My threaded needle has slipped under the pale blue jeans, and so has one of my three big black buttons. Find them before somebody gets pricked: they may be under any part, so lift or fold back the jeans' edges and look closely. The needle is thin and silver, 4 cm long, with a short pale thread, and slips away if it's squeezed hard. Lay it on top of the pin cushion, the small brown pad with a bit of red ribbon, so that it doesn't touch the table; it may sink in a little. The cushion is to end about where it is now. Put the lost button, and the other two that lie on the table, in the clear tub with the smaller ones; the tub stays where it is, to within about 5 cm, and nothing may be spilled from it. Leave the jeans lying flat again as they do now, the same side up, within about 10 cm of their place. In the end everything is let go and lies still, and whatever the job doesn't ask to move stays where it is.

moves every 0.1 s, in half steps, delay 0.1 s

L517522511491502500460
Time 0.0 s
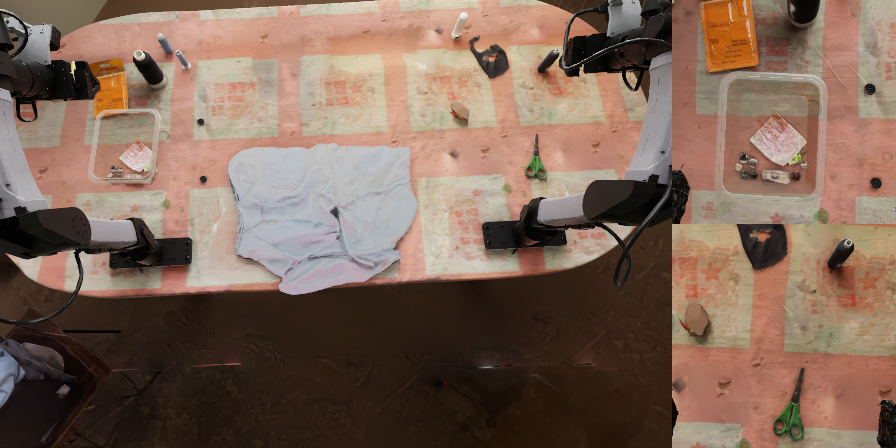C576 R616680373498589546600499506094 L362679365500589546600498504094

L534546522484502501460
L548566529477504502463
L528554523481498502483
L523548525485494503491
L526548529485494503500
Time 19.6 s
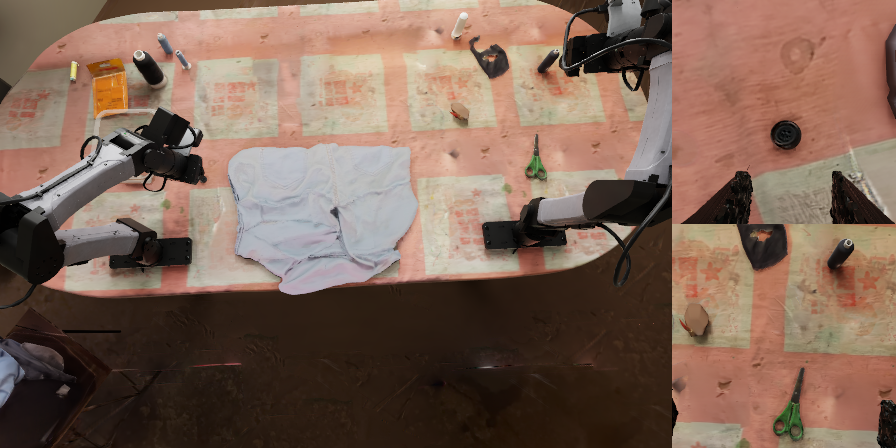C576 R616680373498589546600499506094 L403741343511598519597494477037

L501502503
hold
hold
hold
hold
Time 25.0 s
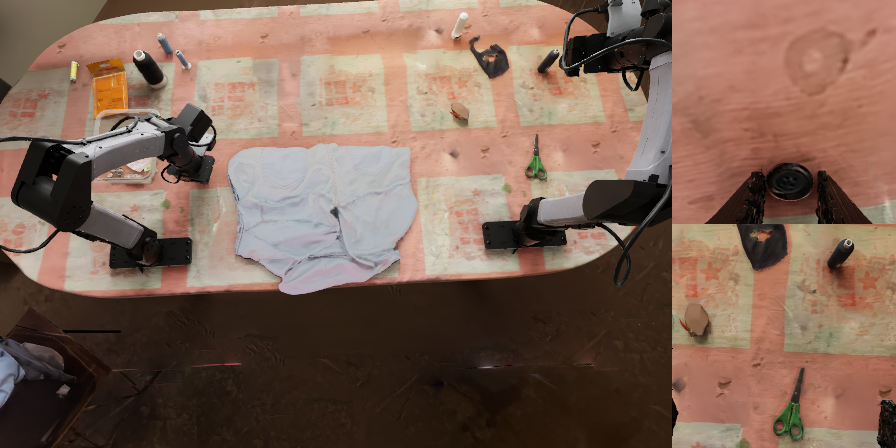C576 R616680373498589546600499506094 L403754343499600497598501479022

L498502508502502501490
L496502503500502500491
L490464506506496496495
L485426512513490493495
L478388516519484489495
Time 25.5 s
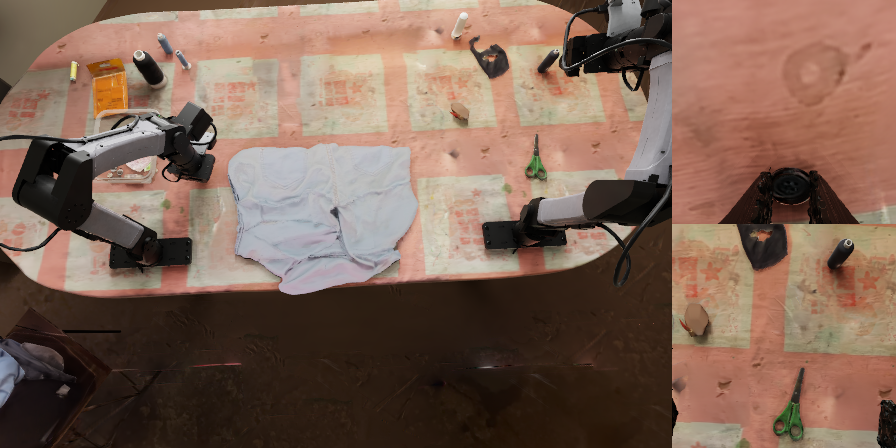C576 R616680373498589546600499506094 L403753345500600500598500480019

L479362514522482487505
L464362509520480488500
L448376501514478489500
L430406500503480495500
L427430503492486498500
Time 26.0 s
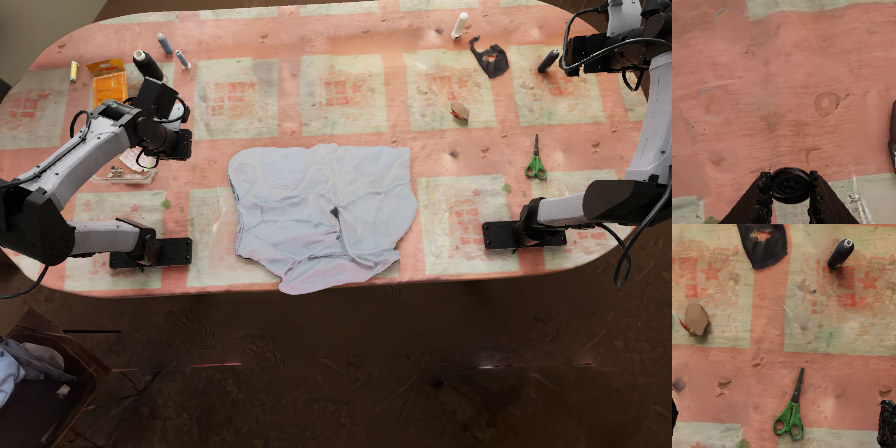C576 R616680373498589546600499506094 L396729354506598520600495495019

L434448502485494499500
L436468503482500500500
L436482506480504499500
L438488507481504497500
L439486514482504495500
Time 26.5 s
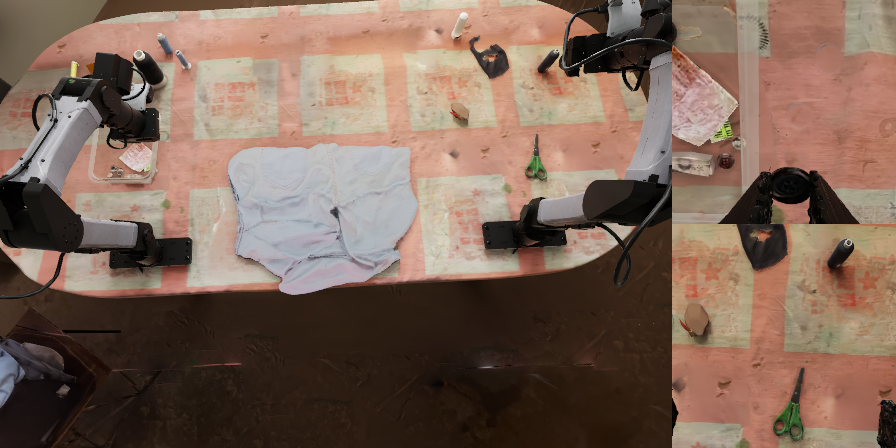C576 R616680373498589546600499506094 L379725361501599514600499504019

L440484517484504496500
L442484517485504495500
L441484515485502495500
L438484516485502495500
L441484515484502496500
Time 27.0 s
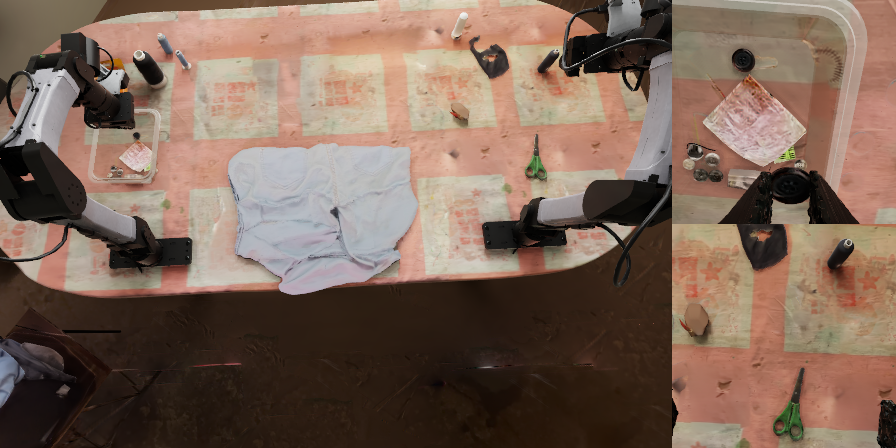C576 R616680373498589546600499506094 L365725368499600508600501508019

L444496514484500496500
L445510510481500497500
L453514505483498498500
L463532497486500497500
L477548493490502497500
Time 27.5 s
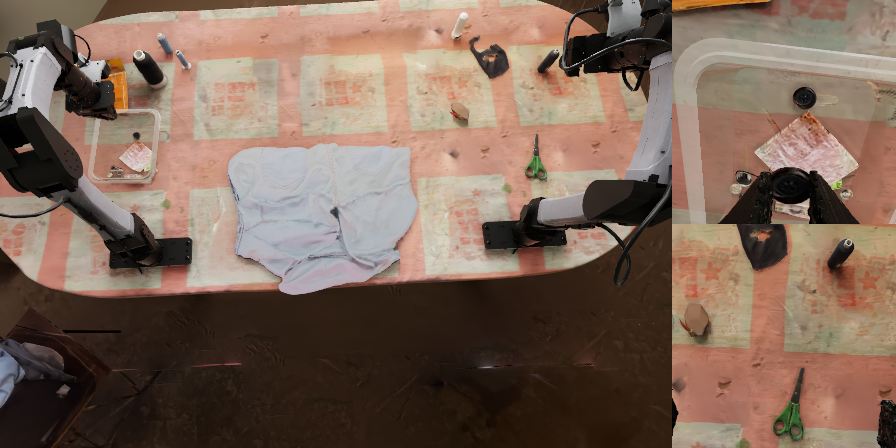C576 R616680373498589546600499506094 L352729376498600501599502511019

L486542493495504497500
L496556491
L500558491
L503558490
L501540494
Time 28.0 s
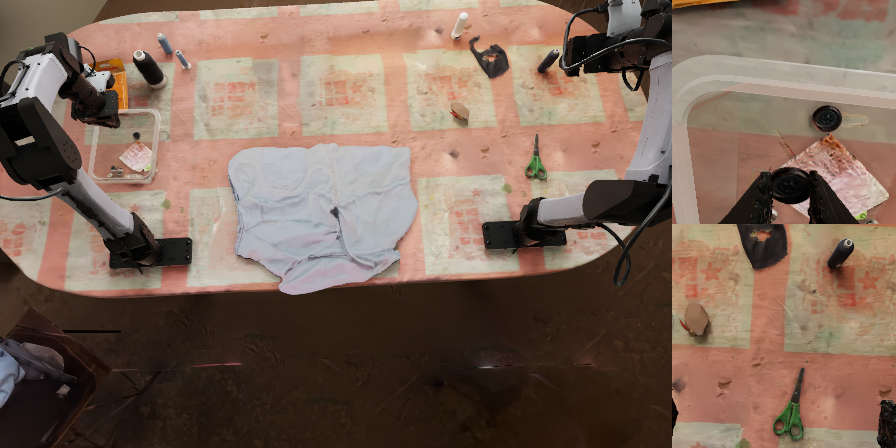C576 R616680373498589546600499506094 L350741375498600498599502510019

L500530496
L501526494
L501528489
L503528486
L502524487
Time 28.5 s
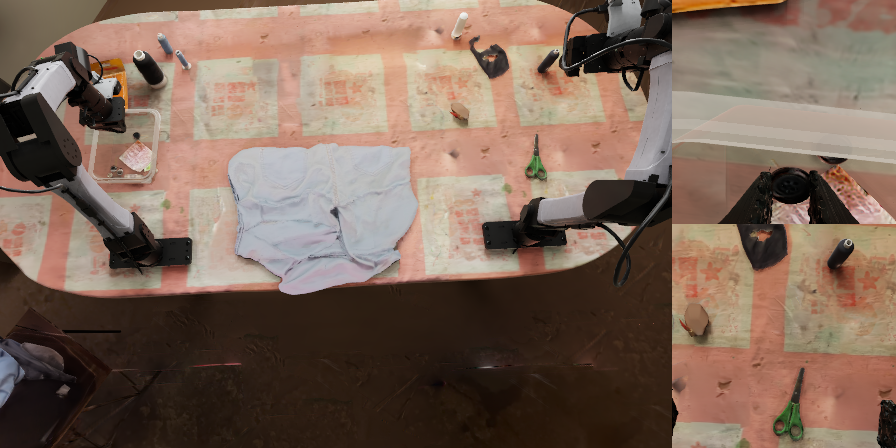C576 R616680373498589546600499506094 L350746376498600500600502510019

L502520487
L503518486
L504520484496500495500
L504516484496500495500
L504510484496500495500
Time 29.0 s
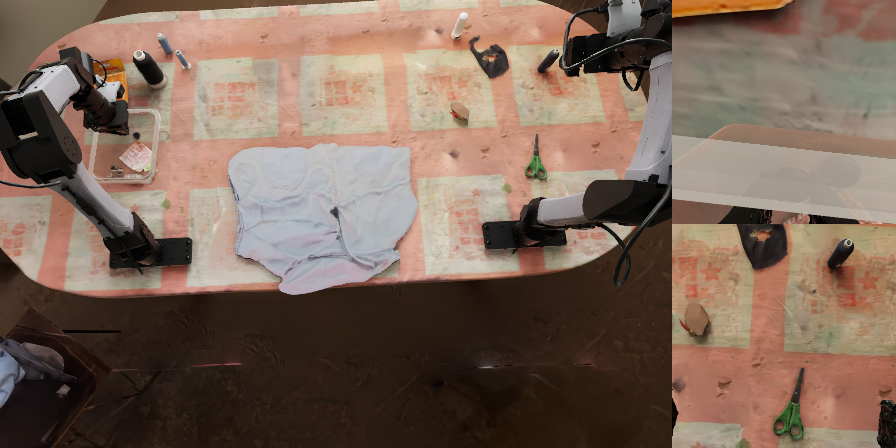C576 R616680373498589546600499506094 L349750377498600500600502510019

L504504484496500495500
L504502484496500495500
L505502482494500495500
L506502480494500495500
L504502484496500495500
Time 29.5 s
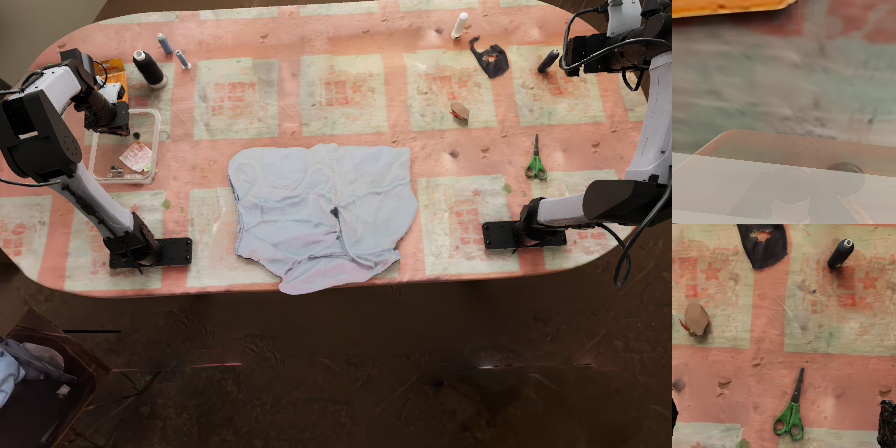C576 R616680373498589546600499506094 L349751377498600500599502510019

L507500486496500495500
L507498490
L506496492
L506496492
L505496494
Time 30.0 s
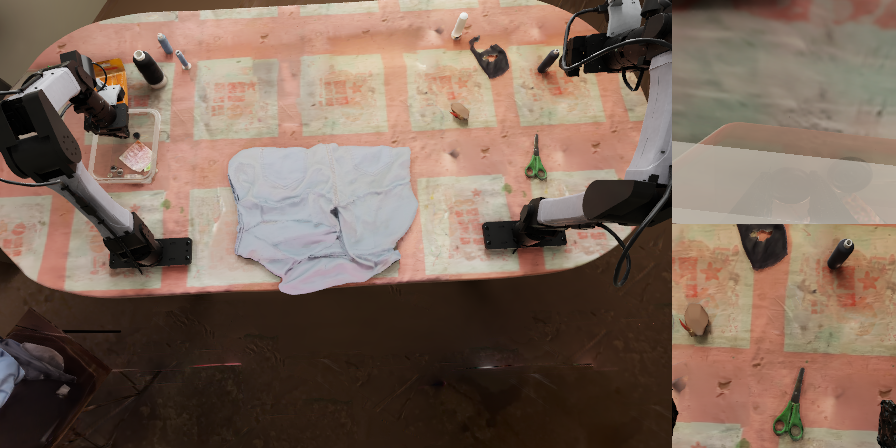C576 R616680373498589546600499506094 L349752375498600499599502510019

L505496496
L503496499
L502496501
hold
hold
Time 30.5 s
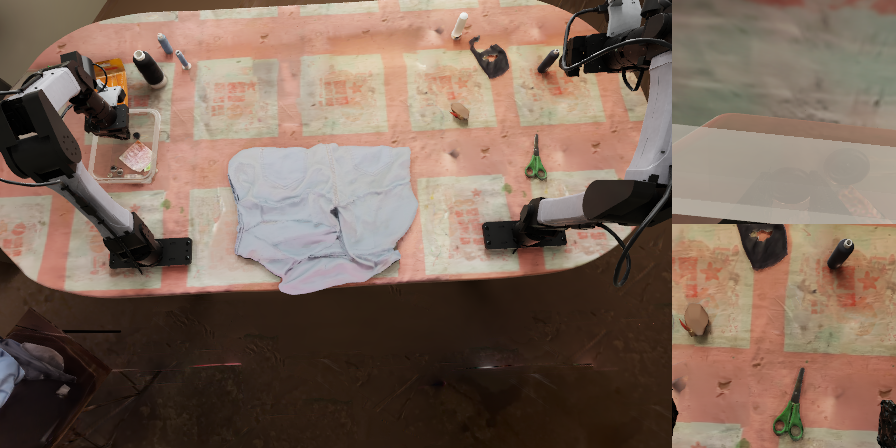C576 R616680373498589546600499506094 L350752374499600498599501510019

hold
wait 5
R500500500500500500460 L499498502502500501515
R500500500500500500460 L499498502502500501515
R500500500500500500460 L499498502502500501510
R500500500500500500478
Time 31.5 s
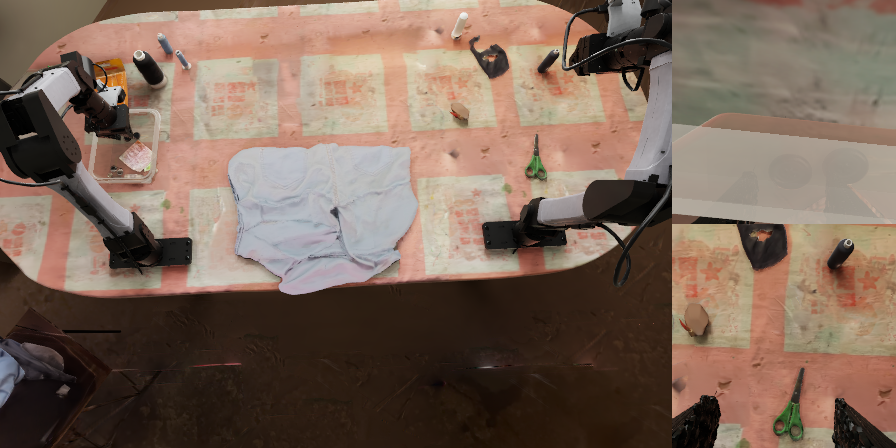C576 R616680373498589546600499506045 L350752374499600498599501510032

R500500500500500500488
hold
hold
hold
hold
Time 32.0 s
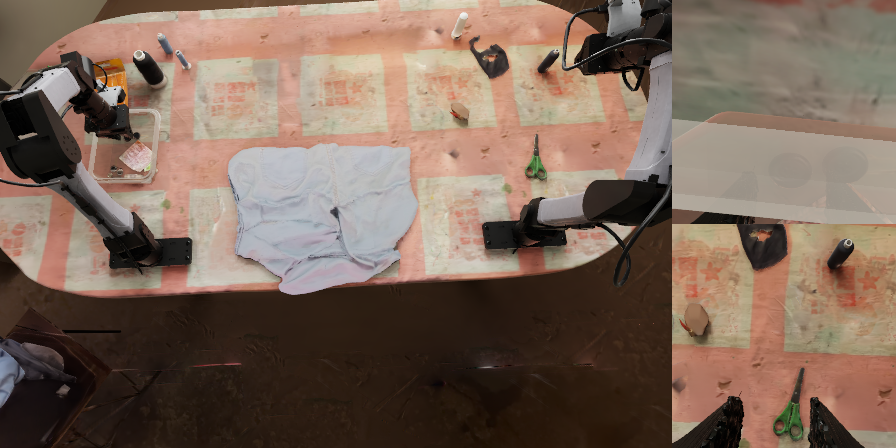C576 R616680373498589546600499506033 L350751374499600498599501510032

R480514486495498504500 L499470502
R460526473491496509500 L498440504
R449534463487494512500 L498420504
R442532455488494514500 L500402504
R438530450487494516500 L504400497
